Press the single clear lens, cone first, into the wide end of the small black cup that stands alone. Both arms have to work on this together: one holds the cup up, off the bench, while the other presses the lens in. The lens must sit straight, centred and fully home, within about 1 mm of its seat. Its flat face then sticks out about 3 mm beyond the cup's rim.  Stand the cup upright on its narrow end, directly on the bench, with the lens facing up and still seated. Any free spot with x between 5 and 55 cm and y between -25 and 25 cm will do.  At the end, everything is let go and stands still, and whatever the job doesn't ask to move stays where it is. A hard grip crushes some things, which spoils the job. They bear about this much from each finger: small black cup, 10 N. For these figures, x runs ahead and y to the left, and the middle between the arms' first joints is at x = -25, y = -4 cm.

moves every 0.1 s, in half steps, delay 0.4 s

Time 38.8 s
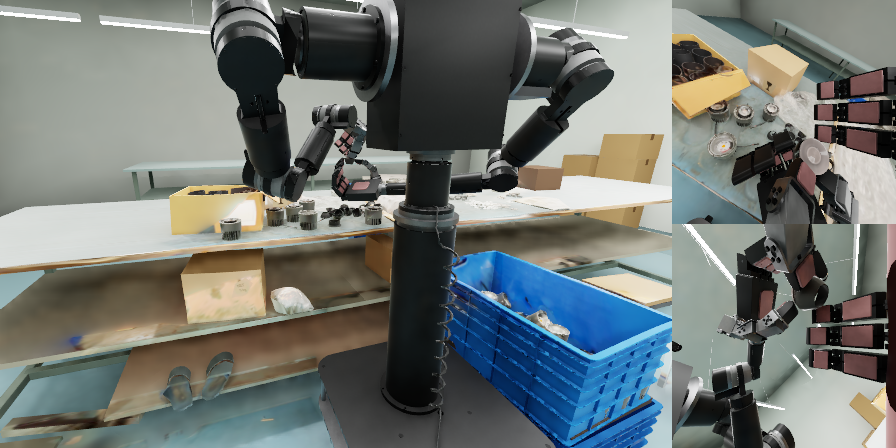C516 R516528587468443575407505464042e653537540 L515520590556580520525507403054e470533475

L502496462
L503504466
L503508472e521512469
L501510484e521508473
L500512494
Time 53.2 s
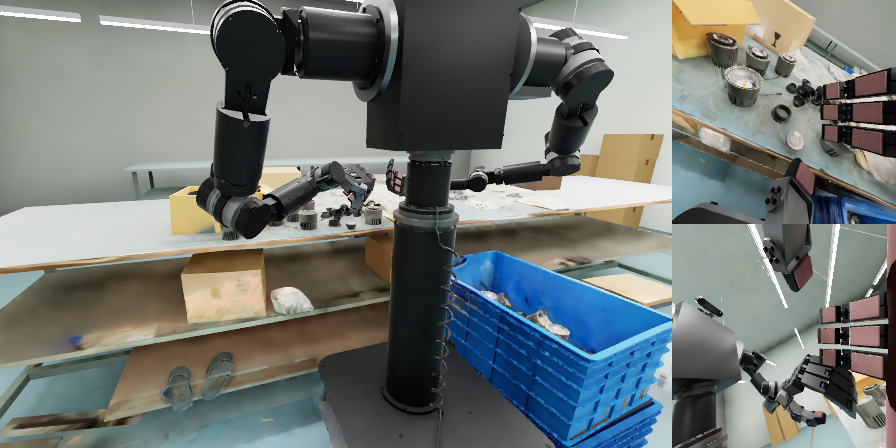C516 R573528591455425549411535472061e710525547 L519568559565575513510508401066e450546436

hold
hold
hold
hold
hold
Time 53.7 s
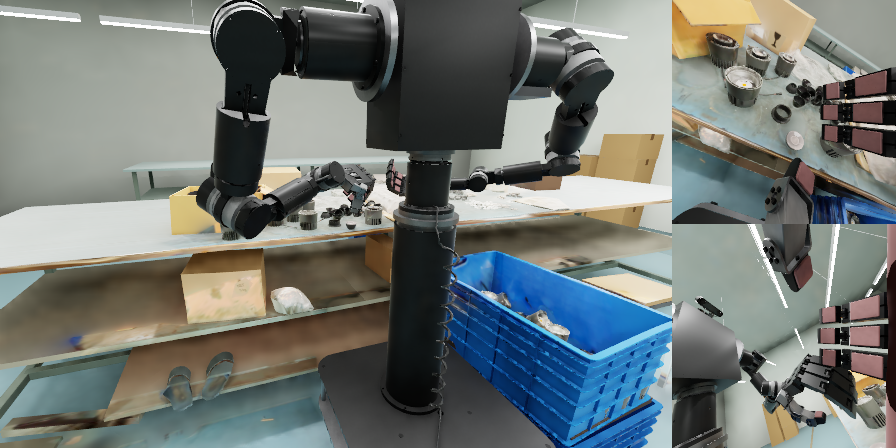C516 R573528590455425549411535472061e710525547 L519568559565575513510508401066e450546436

hold
hold
hold
hold
hold
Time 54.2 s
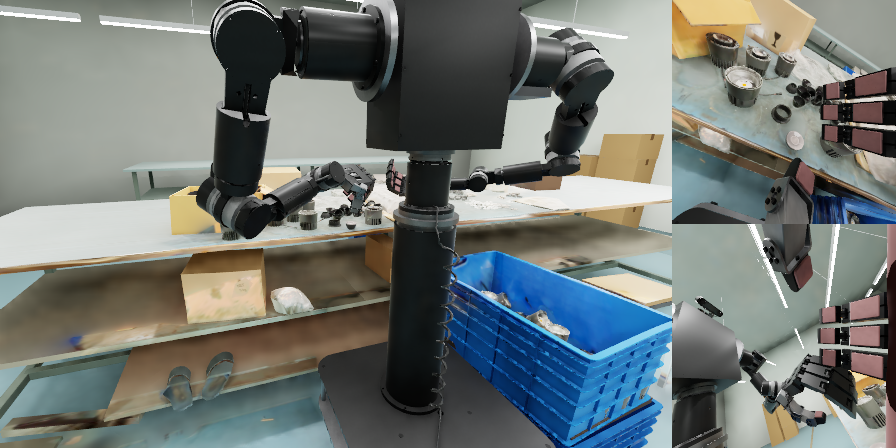C516 R573528590455425549411535472061e710525547 L519568559565575513510508401066e450546436

done
